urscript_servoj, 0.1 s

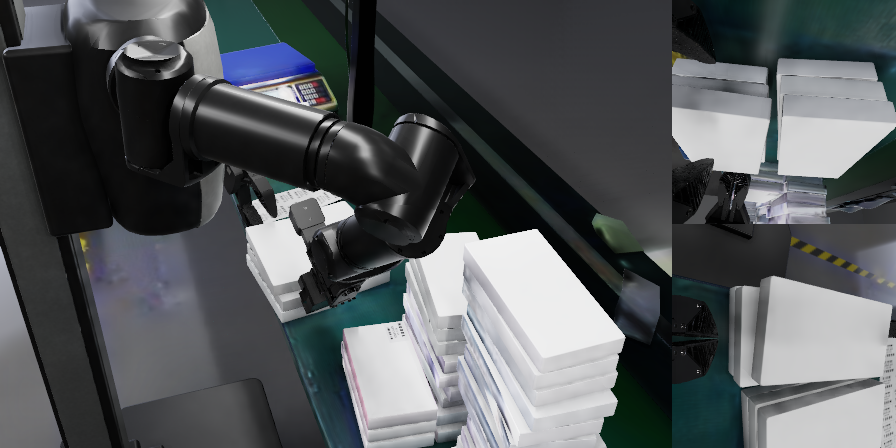R joints 88 -134 -35 -125 -44 12 -4, 230 -53 47, 3 59 -81, 99 11 12, 0. L joints 39 44 12 -112 97 58 -8, 203 175 68, 27 -80 -53, 14 -51 85, 87. Camera -41 -1039 926, 25 79 -57, 95 -30 0
servoj([1.5324, -2.3415, -0.6171, -2.1866, -0.7593, 0.2122, -0.0732]) # right
rq_move(255) # right
servoj([0.6851, 0.7748, 0.2173, -1.9527, 1.6881, 1.0051, -0.1482]) # left
rq_move(14) # left

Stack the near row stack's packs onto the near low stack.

servoj([1.5712, -2.3674, -0.6281, -2.1475, -0.7530, 0.1959, -0.0850]) # right
servoj([0.6526, 0.7586, 0.1754, -1.9254, 1.6501, 0.9910, -0.1662]) # left
rq_move(17) # left
